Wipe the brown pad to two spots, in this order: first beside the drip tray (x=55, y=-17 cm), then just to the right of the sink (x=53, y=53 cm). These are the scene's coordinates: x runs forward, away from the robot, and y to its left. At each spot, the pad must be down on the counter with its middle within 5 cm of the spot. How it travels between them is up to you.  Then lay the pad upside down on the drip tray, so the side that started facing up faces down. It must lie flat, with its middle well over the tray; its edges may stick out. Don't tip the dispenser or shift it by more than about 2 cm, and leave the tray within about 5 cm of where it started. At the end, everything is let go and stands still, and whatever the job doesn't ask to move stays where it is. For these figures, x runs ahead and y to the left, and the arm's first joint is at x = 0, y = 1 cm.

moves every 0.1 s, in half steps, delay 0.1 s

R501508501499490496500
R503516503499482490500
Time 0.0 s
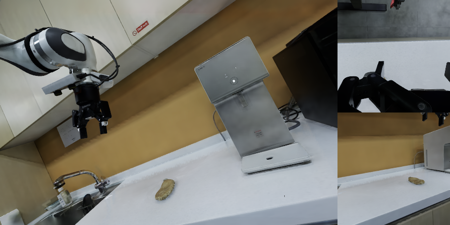C498 R437488371474596493410479537088e423421260

R507530504496466481500
R513540507495454474500
R517548512495442469500
R519554515495434466500
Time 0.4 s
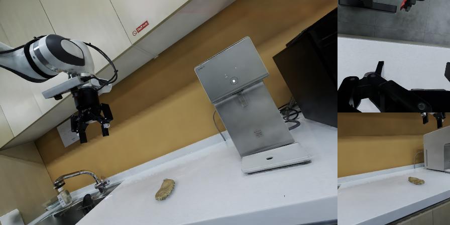C498 R438493371486598487403488519088e424420262

R521558516495430463500
R521560516495428463500
R521558516495426463500
R522556515495426463500
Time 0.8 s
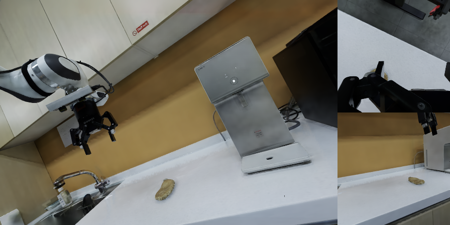C498 R440501373509598483402506484088e423420266

R524556516494426462500
R524554516494426462500
R525554518493426463500
R523554519494426464500
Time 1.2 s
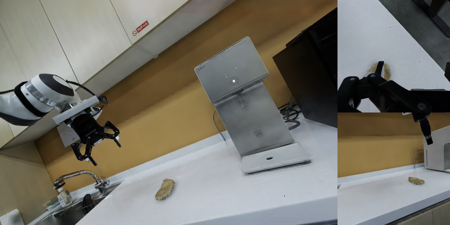C498 R442510376533594488417523449088e423420267

R523554519494426464500
R522554520494426464500
R522554520494426464500
R521552522493426463500
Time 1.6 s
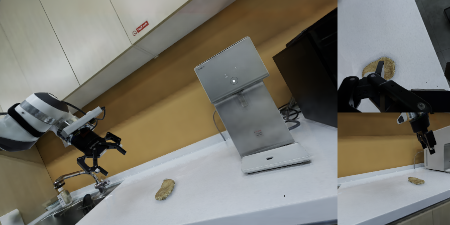C498 R445519380552585501446533423088e422420267

R521552522493426463500
R518552522493426463500
R516552523494426464500
R518552525493428466500
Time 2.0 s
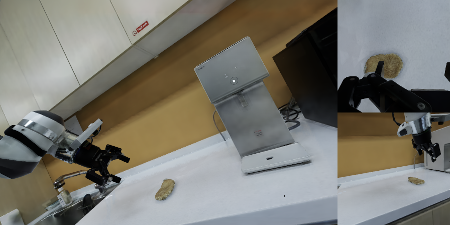C498 R448527384564574520485538409088e421420268

R519552526493428466500
R519554526493430466500
R518556527493430466500
R515558530494432467500
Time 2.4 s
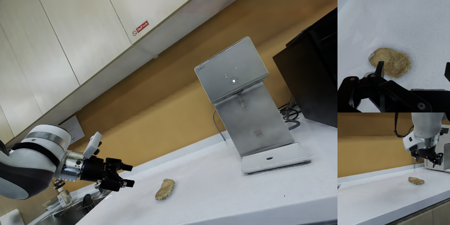C498 R451535388566563542527533409088e422420271

R513558532494432467500
R512560533492432469500
R513560534494432470500
R515562536492434471500
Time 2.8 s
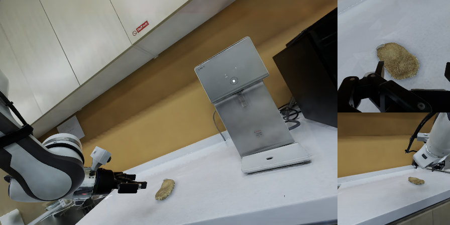C498 R453542393557552564564520426088e424421279

R515560533492438474500
R515556533492442474500
R513544534495452477500
R512536536496460481500
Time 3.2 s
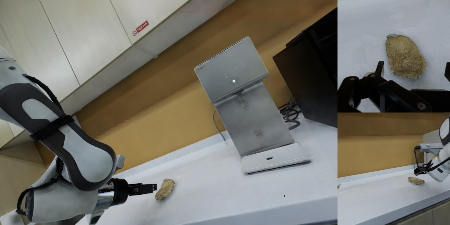C498 R455551397542547577586506450088e428422287

R509526530499470487500
R508518526500478492500
R508508520502488496500
R508502514503494500500
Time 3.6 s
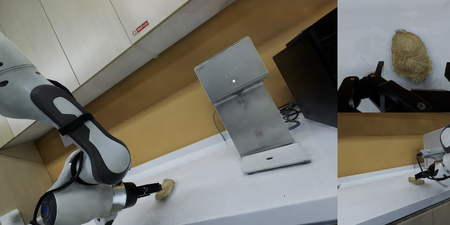C498 R455555399534546582593499462088e431424293

R507498510
R508496509
R510496507
R510496507
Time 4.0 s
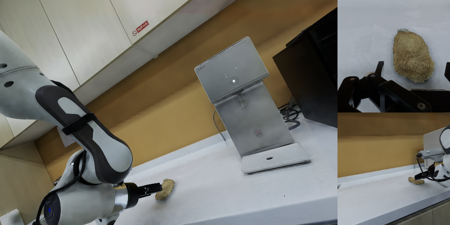C498 R455555400533546582593499463088e431424293

R508496506
R504498504
hold
hold
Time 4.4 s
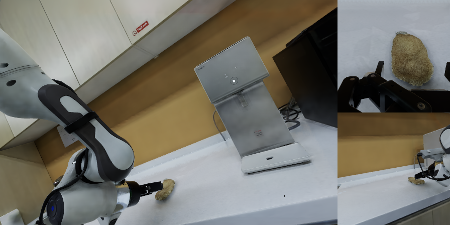C498 R456554401533546583593500463088e432424294

hold
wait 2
R511514514
R520526527
R525532529499502499500
